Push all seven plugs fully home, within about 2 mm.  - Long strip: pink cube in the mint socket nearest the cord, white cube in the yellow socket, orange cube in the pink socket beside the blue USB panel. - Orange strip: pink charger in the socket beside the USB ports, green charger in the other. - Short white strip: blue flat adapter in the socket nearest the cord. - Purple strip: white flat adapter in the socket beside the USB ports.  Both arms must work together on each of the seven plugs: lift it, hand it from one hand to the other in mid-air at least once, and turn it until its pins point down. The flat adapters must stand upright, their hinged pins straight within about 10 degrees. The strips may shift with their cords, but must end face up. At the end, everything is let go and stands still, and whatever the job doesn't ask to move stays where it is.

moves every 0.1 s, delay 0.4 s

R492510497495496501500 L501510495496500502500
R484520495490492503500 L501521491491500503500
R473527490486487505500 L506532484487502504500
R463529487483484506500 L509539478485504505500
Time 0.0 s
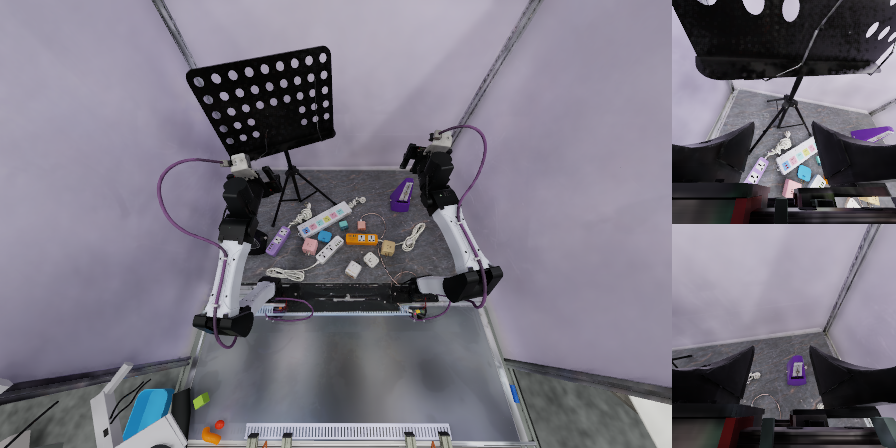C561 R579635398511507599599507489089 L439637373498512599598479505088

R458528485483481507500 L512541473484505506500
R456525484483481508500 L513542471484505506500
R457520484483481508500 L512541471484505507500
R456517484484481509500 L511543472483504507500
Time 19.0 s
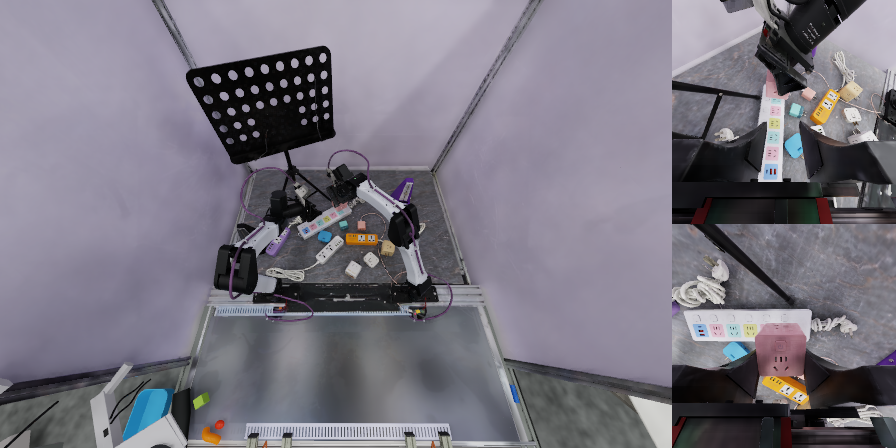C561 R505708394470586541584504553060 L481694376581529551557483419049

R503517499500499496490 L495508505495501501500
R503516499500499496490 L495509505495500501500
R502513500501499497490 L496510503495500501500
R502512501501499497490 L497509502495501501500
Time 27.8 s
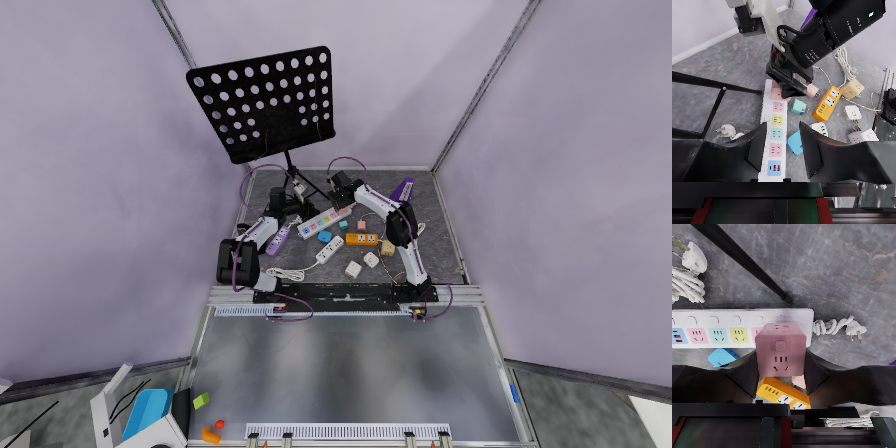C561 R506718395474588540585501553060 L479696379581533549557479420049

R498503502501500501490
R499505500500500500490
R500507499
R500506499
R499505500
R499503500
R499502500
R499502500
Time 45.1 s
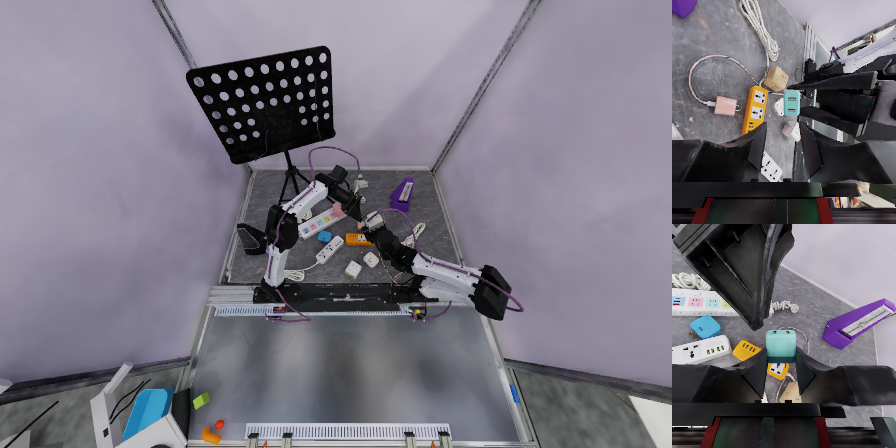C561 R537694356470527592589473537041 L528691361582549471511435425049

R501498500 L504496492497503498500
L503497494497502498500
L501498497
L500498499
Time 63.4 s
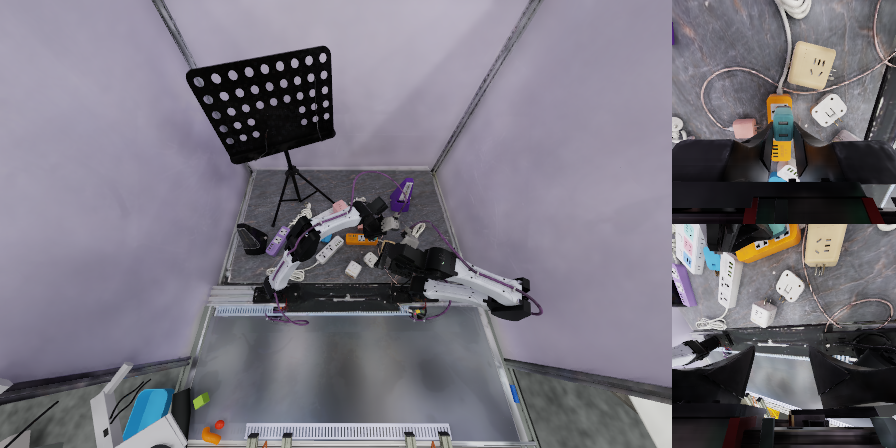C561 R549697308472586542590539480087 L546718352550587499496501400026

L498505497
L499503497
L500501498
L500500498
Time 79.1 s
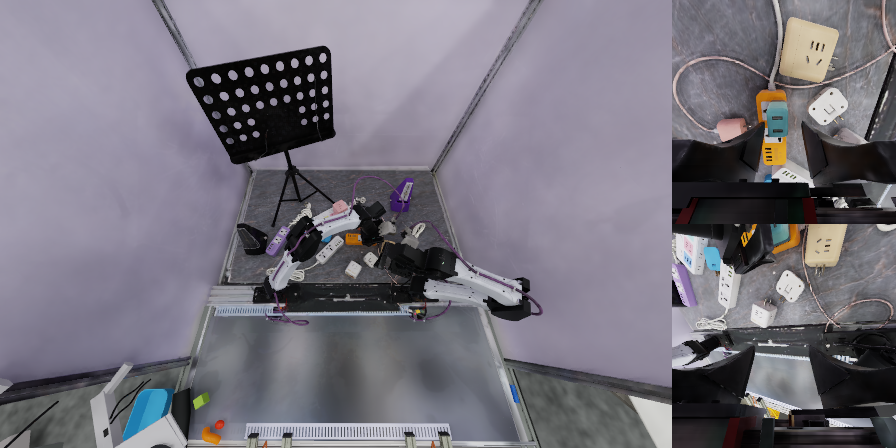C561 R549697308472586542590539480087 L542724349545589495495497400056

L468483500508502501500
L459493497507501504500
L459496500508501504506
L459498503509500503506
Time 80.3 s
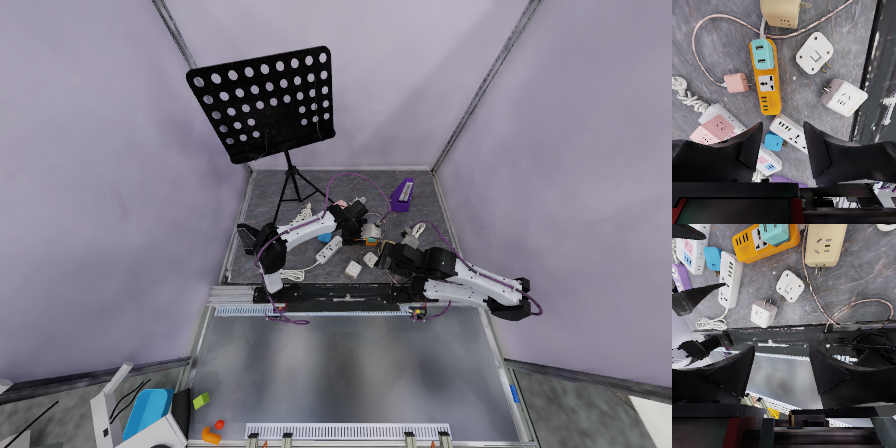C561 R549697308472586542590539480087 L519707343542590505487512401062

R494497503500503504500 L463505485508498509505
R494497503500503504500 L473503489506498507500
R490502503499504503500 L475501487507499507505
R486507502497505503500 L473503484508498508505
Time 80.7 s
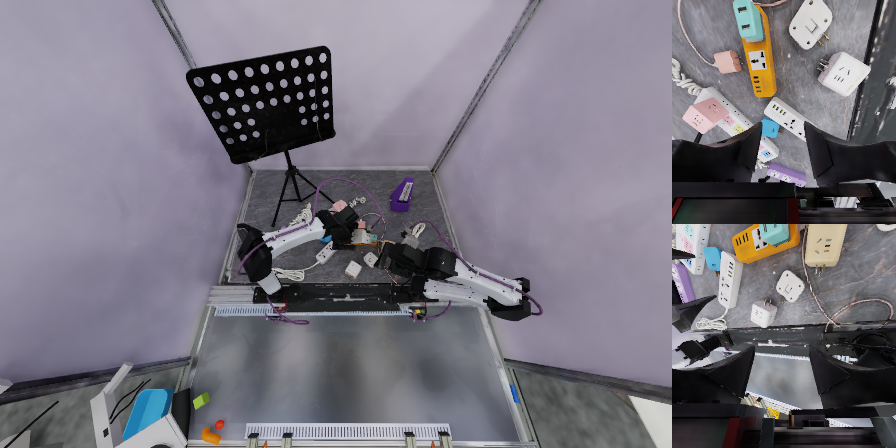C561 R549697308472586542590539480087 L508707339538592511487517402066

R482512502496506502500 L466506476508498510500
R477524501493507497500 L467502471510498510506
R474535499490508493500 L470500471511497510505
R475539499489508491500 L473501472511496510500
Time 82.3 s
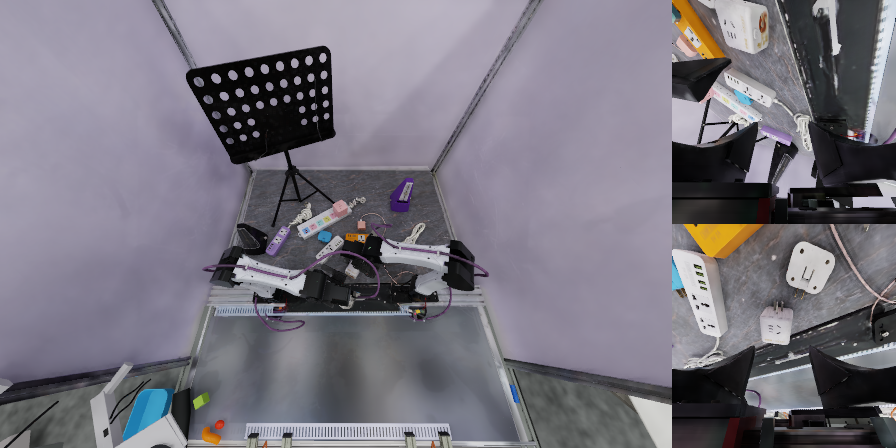C561 R524715313501597525586512450087 L488706298518591537461541418077

R496500494494503496500 L511497495506497501500
R502502493495502496500 L510497497505497501500
R507504492495502495500 L510498497505497501500
R509506492495502495500 L511499497505498501500
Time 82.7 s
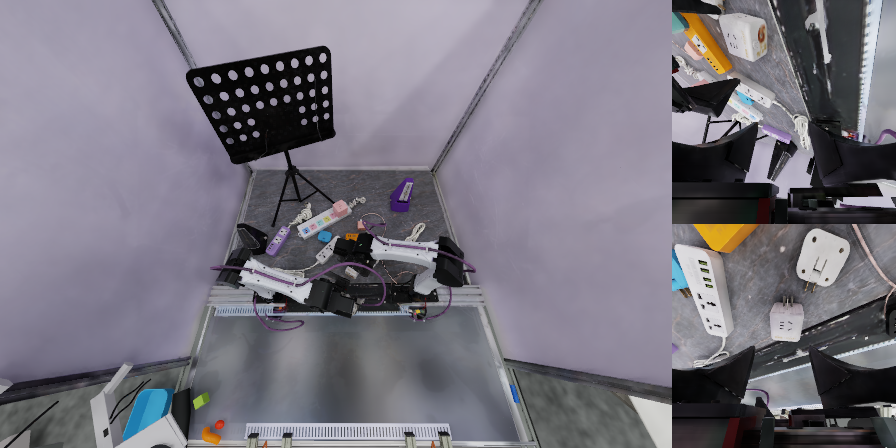C561 R518715314503598522584509447087 L491705293518590540460544420077

R510508492495502494500 L512499495505498501500
R511509493495501494500 L511499496505498501500
R511508493495501494500 L510498498505498500500
R511507493496501495500 L508499501505497500500
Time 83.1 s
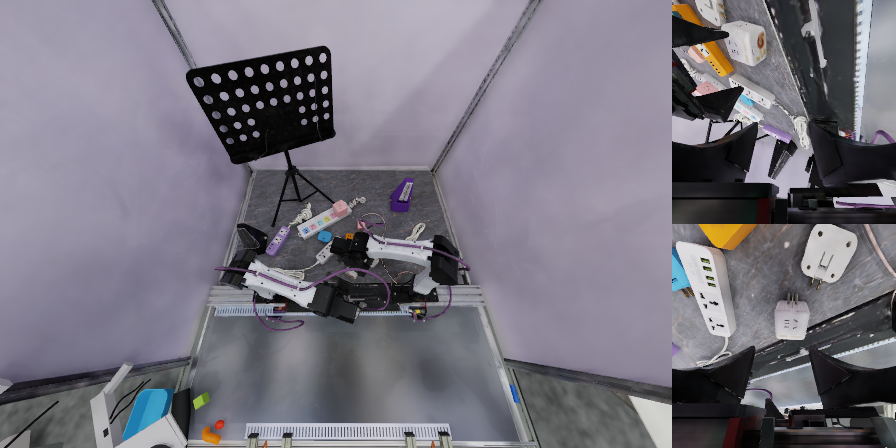C561 R516715314504598521584508446087 L493705291517590541459544420077

R510506493496501495500 L506499503504497500500
R510506492496501495500 L506499503504497500500
R510506492496501495500 L506499503504497500500
R510506492496501495500 L506499503504497500500
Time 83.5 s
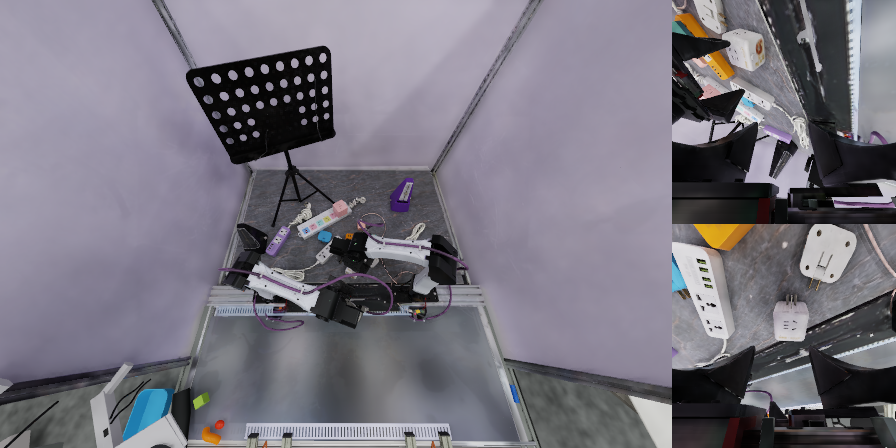C561 R516716314505598520583507445087 L495705289517590541457544421077

R510505493496501495500 L506499503504497500500
R509504494497501496500 L504500503503498500500
R507503495498500497500 L501500502
R505502497
R503502498
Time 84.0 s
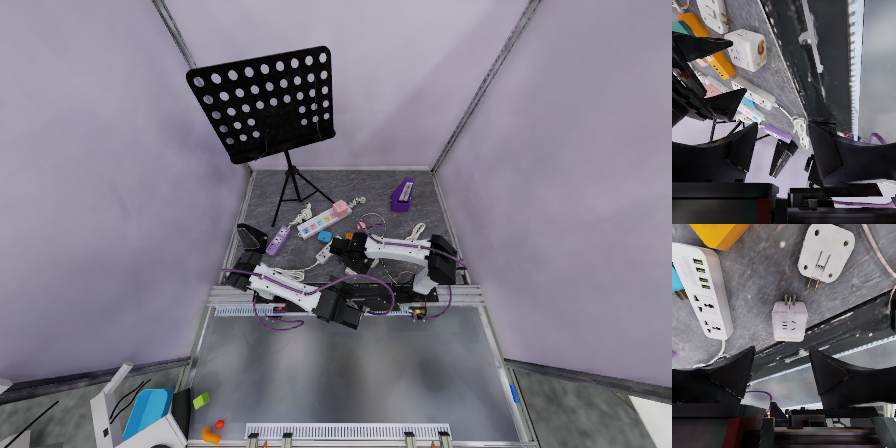C561 R517716314506598519583505445087 L495705289517589543458545422077

hold
hold
hold
hold
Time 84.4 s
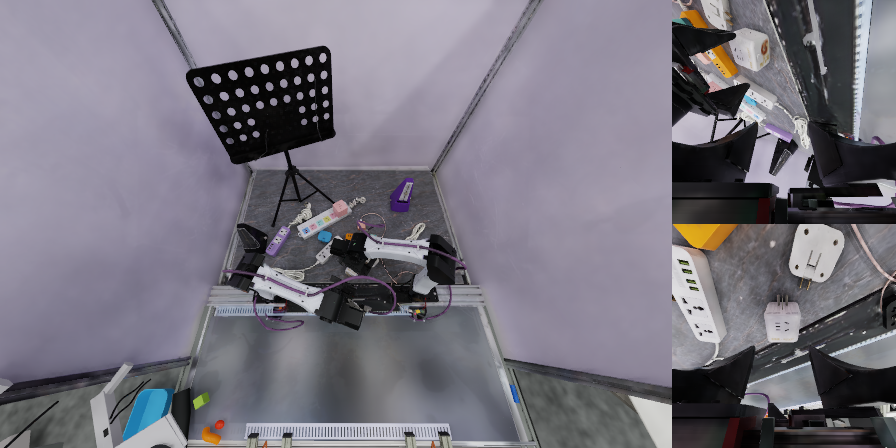C561 R519717312510598517583502444087 L496705290516588545459547422077

R497502502501500502500
R494505504501499503500
R494510505501499503500
R493513506501499504500
R494516506501499503500
R495517507501499503500
R494516508501498503500
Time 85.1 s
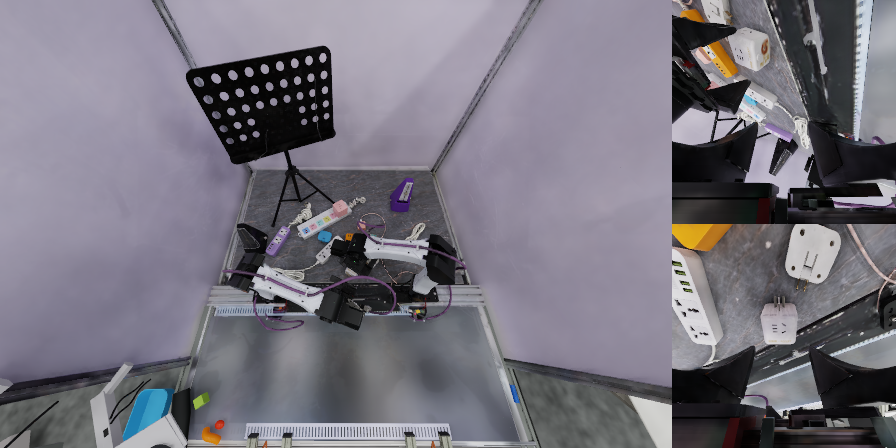C561 R519718312510598516583501444087 L496705290516588545459547422077

R494516509501498504500
R494515508501498503500
R494514508501498503500
R494511507501498503500
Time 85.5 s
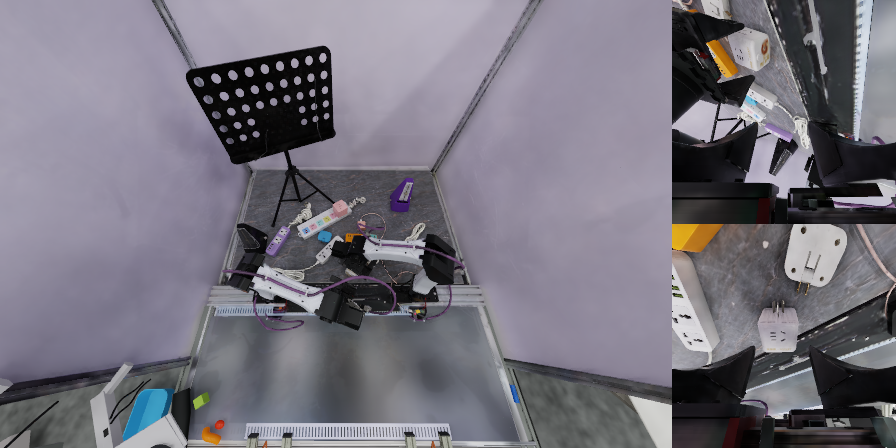C561 R520724312510598516583501443087 L496705290516588545459547422077

R495510506501498503500
R496509506
R496509505501499502500
R497507505
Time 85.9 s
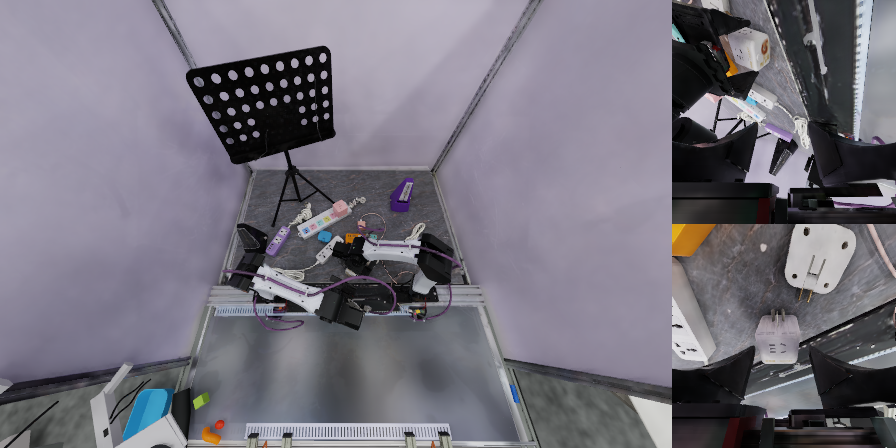C561 R520728313510598516582501443087 L496705290516588545459547422077

R498506504500499501500
R498503504
R497502505
R496501504
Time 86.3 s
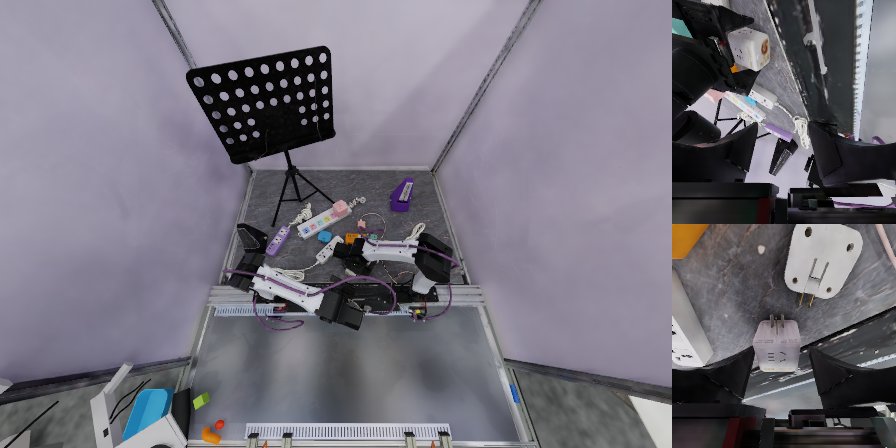C561 R521731314510598516582501443087 L496705290516588545459547422077

R496501504
R496501504
R496501504
R496501503
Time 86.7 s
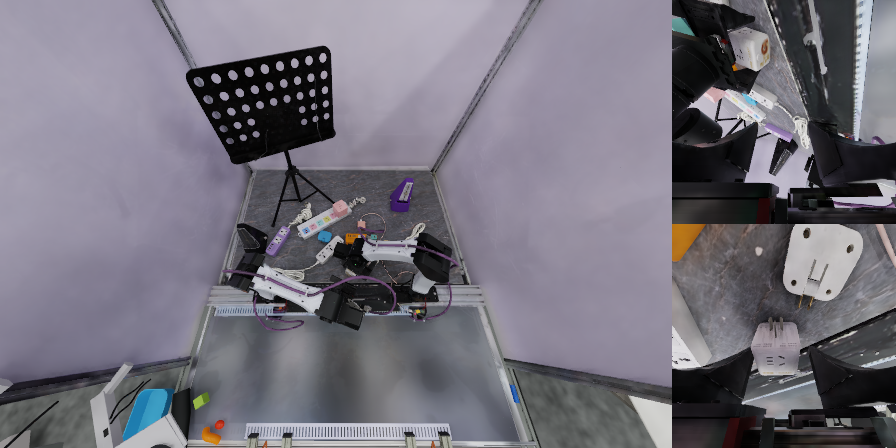C561 R521732314510598516582500443087 L496705290516588545459547422077

R497500502
R498500501
hold
hold
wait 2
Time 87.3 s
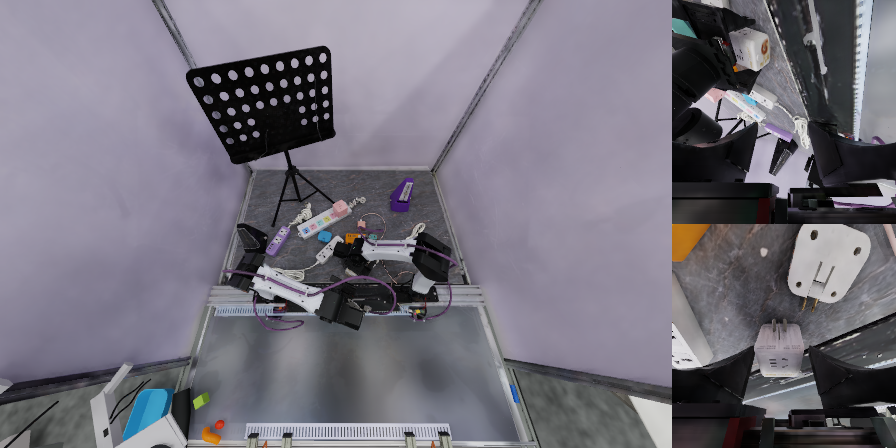C561 R521732315509598516583501444087 L496705290516588545459547422077

R500499500500500499460
R500499500500500499460
R500499500500500500467
R500499500500500500488
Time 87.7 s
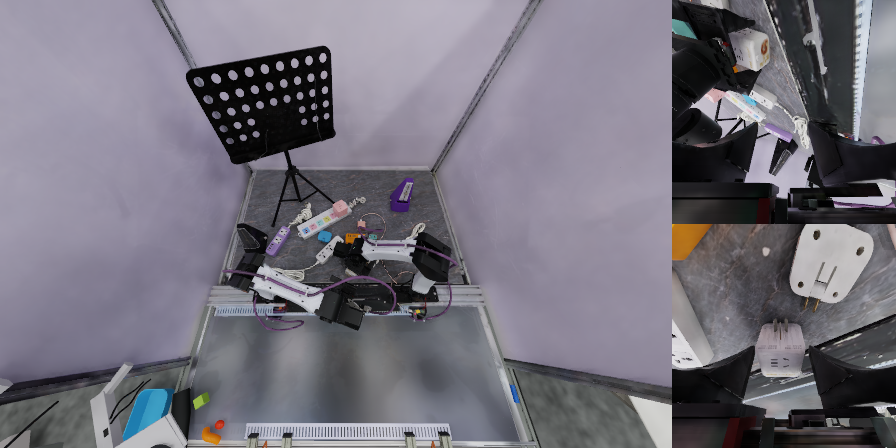C561 R520732315509598516583502444087 L496705290516588545459547422077

R504499498500500498488 L500499502501500500500
R509499497499500496488 L500498503502500500500
R510490496499500495490 L501494506505501500500
R511481496498500495490 L502490509507502499500
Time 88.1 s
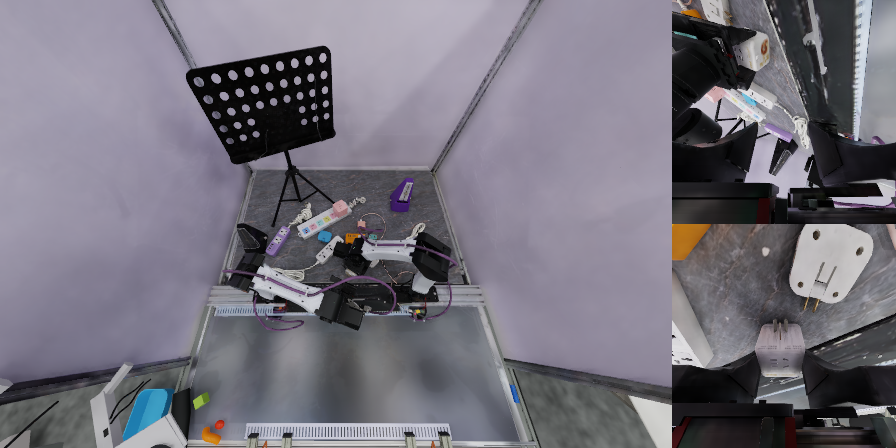C561 R520732315509598516583502444058 L496705290516588545459547422077

R508470496498499496490 L505484513510503497500
R501459497499499500490 L509478516512504495500
R493455497498496505490 L512473517513504493500
R491454494496493507490 L514469517514504492500
R487454494492490513490 L516467517514504491500
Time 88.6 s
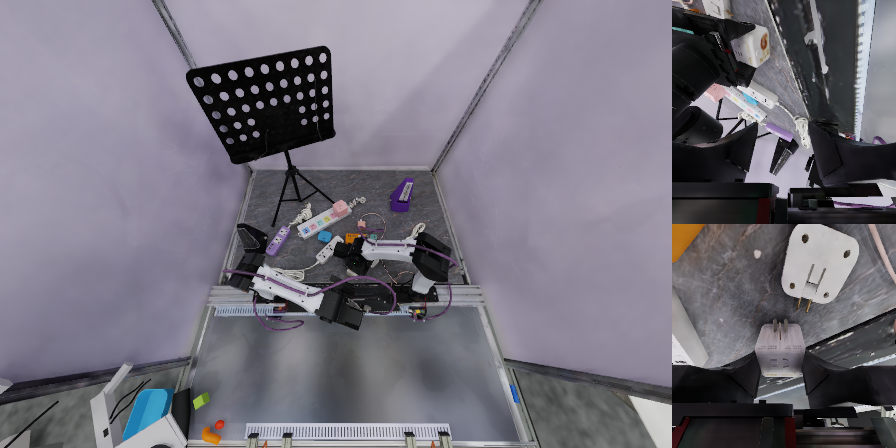C561 R523731314513598514583497444058 L496704290516587546459549423077

R483455496490488517490 L518465517514504491500
R484458496487487520490 L518465517515505490500
R484460495486485521490 L518464517515505490500
R485463492485483521490 L519465516514505490500
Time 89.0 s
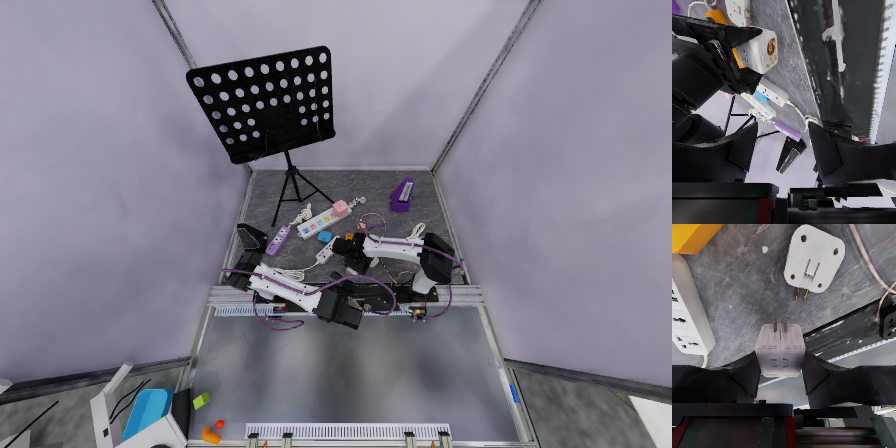C561 R521722313511599512585497447058 L498700294521582553458557429077

R484464491485483521490 L522466514513505488500
R483463490485482522490 L522475516510503490500
R482462490485483523490 L519484519508501491500
R485469491489487519490 L514489517506500493500
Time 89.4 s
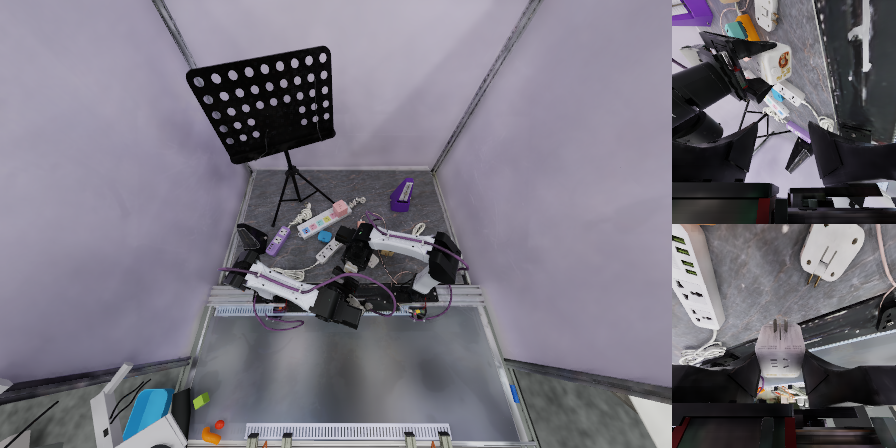C561 R518714314496600500589503455058 L500693298528574561458566438077

R486472492490488517490 L509493515505499495500
R486475493490489515490 L505496511505499497500
R485474496490490515490 L504497510504498498500
R485477498491492515490 L504497510504498498500
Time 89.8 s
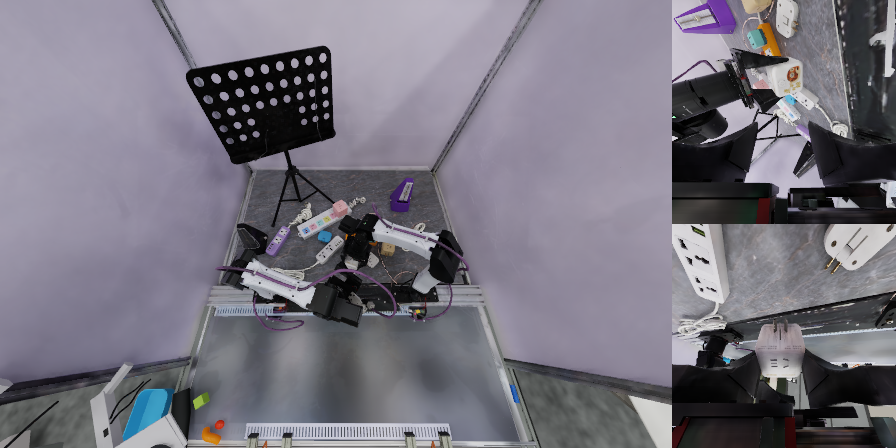C561 R515706313480596483593514466058 L505689302535568564460573444077

R487479498492493513490 L504496509504498497500
R488479498493493513490 L504496507504498497500
R488480498495495511490 L503496506503498497500
R489482500496496510490 L503495506503498497500
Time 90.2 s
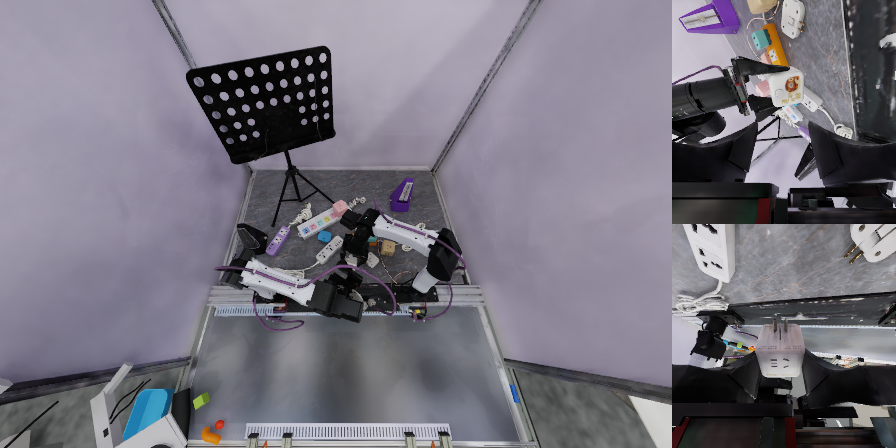C561 R513703313473593474594519472058 L505689303535568565460573445077

R490483500497497509490 L503495506503498497500
R490484500497498508490 L503496505503498498500
R491486500498499507490 L502497504502499498500
R492486498498499506490 L501499502
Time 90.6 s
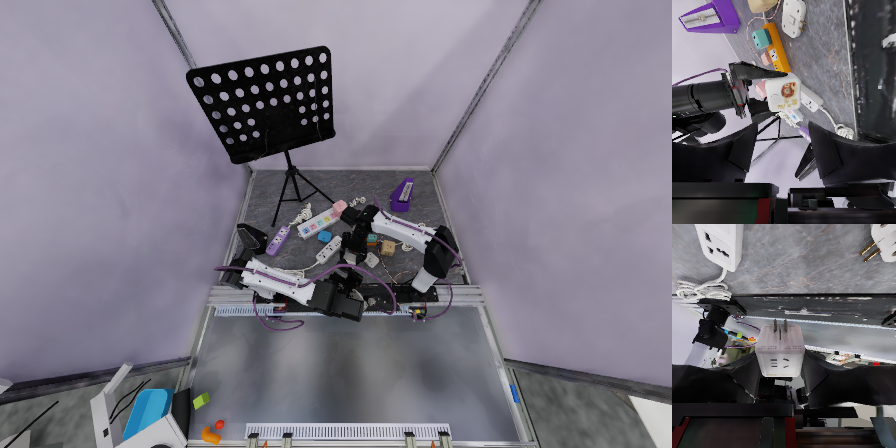C561 R511701313469589468594524475058 L505689304535567565460574446077

R492486498498499506490
R492486498498499506490
R492487499499499506490
R493489499499499505490
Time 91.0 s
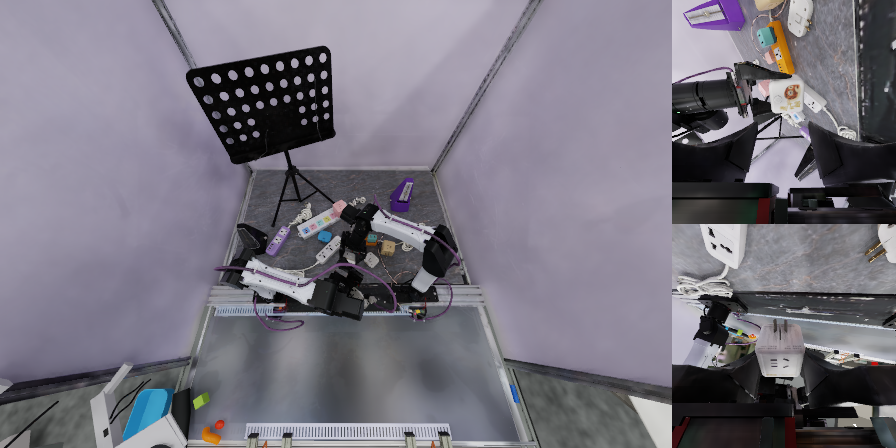C561 R511701314468588466594525475058 L506688305536565567462576447077

R496493499499500503490
R498496499
R499498499
hold
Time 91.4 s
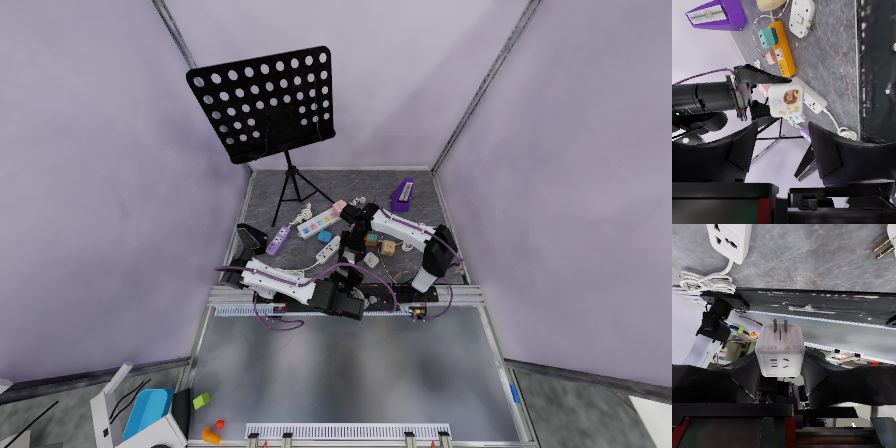C561 R510699314465587465593528476058 L506688305536564567463576447077

hold
hold
hold
hold
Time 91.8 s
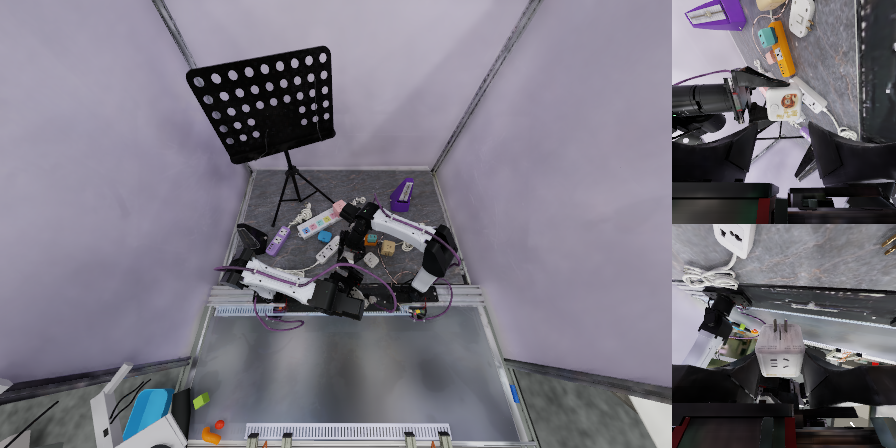C561 R509698313463586464592529476058 L506688305536564567463576447077

L504502501
L509504502500502499500
L510508505
L511512508
L511512509
L511511509
L511509505498502498500
L509509503
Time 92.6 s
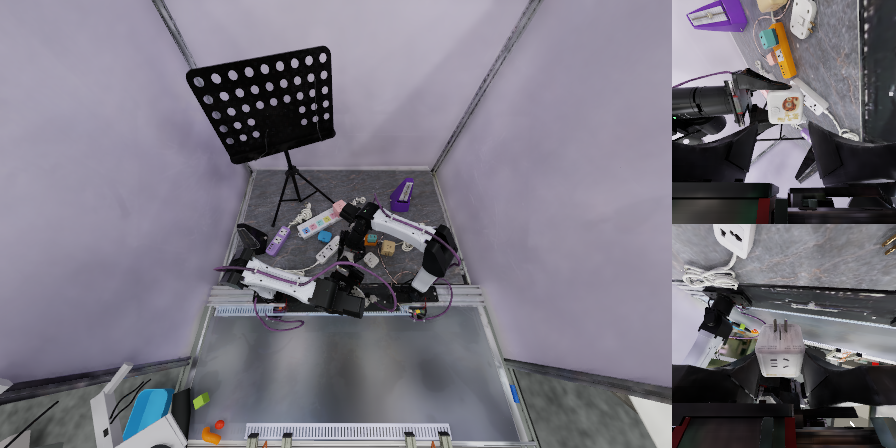C561 R509698313463586464592529476058 L507689306537564568463577448077

L508508502498502499500
L506508503
L506507503498501500500
L504507503
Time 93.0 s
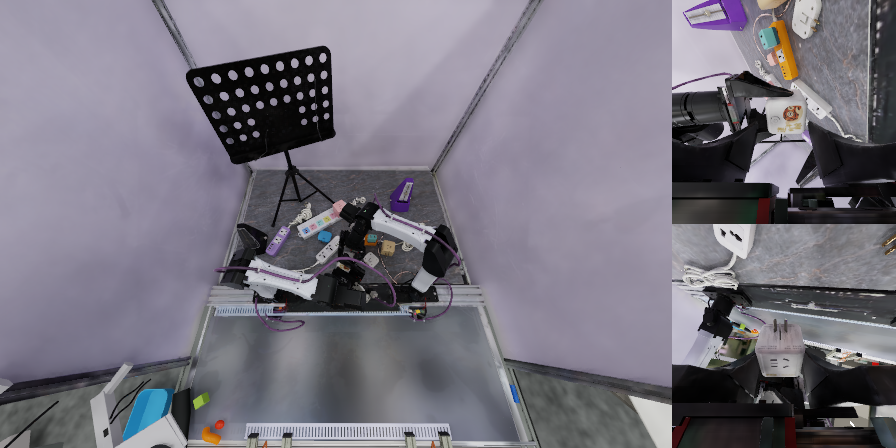C561 R509698313463586464592529476058 L508692310536563569463577449077

L503506502498500500500
L503506500
L503505498
L504504498
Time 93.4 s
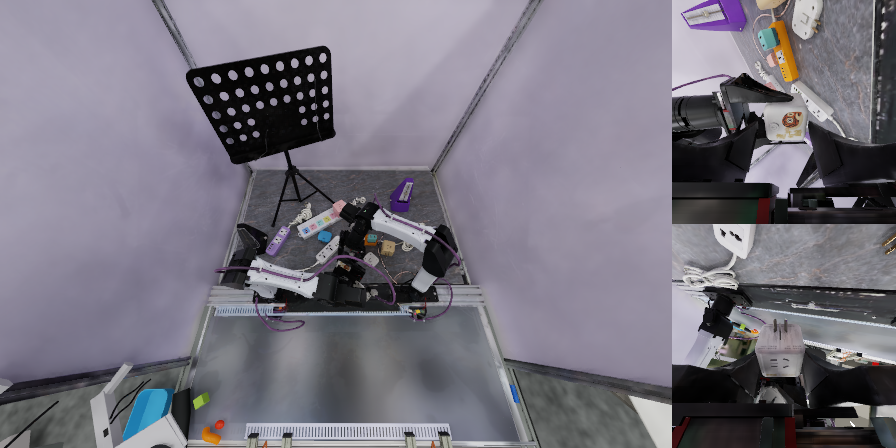C561 R509698313463586464592529475058 L509693312536563569463577449077

L503504498
L503505498
L503505497
L503504497
L502503498
L502503499
L501502499
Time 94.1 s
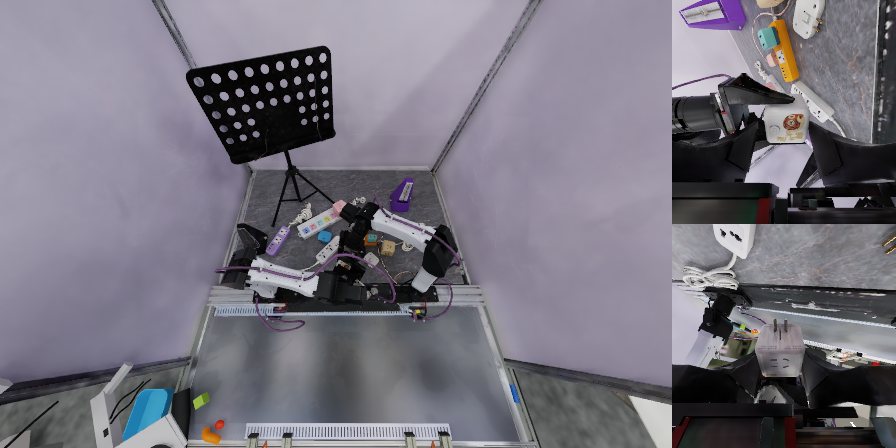C561 R509698313463586464592529475058 L509694313536563569463577449077

L501502500
hold
hold
hold
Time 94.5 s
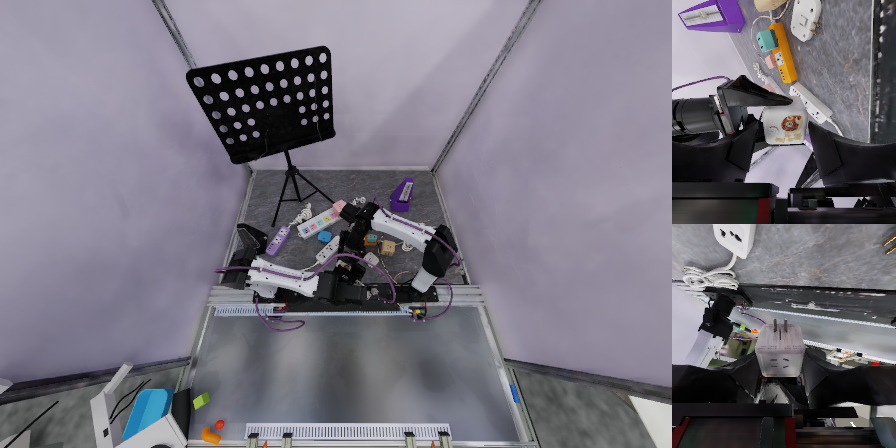C561 R509698313463586464592529475058 L509695312537564567463577448077

hold
hold
hold
L500499500500500500466
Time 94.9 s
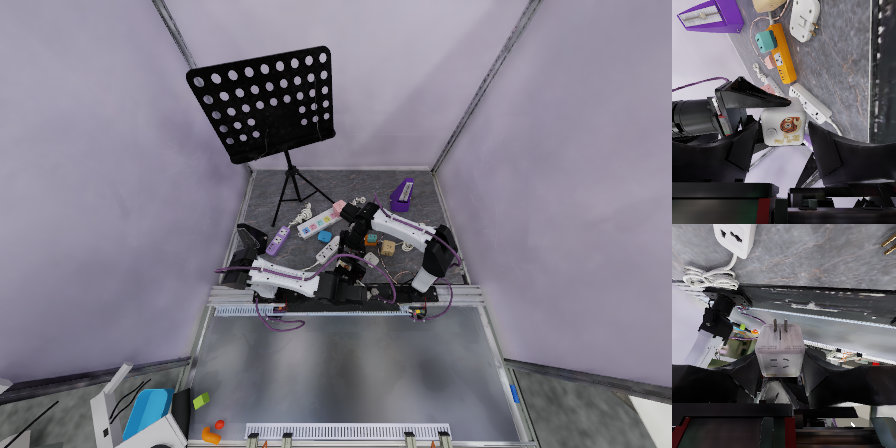C561 R509698313463586465592529475058 L510695312537564567463576447077

L500499500500500500466
L500499500500500500476
L500500500500500500487
R500500500500499500521 L500500500500500500487
R500500500500499500522 L500500500500500500487
